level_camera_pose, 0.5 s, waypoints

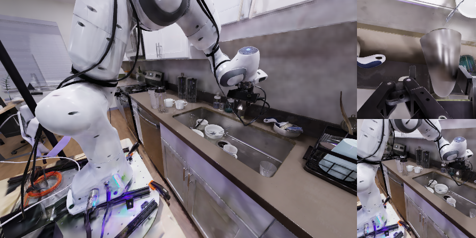R 415 241 678, 38 82 43, -75 0 67, 58. Camera 412, -1 45 89, 100 1 0
R604560420538582543425500567058

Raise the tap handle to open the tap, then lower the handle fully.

R604561420536582544423500564058
